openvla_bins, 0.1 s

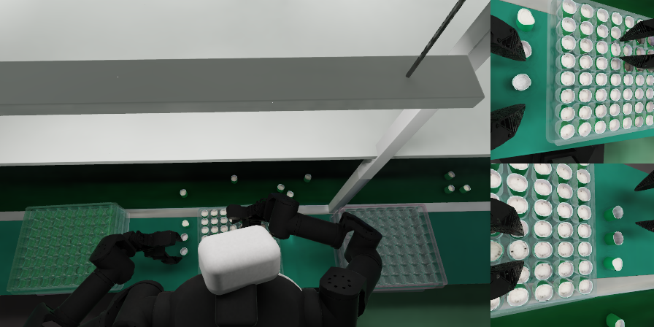R -46 264 1278, -50 40 77, -6 -90 43, 35. L -254 337 1217, 50 33 80, 7 91 -42, 60. Camera 1334, 0 -41 -91

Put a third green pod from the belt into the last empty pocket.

137 125 121 128 128 128 165 128 127 125 128 128 128 166
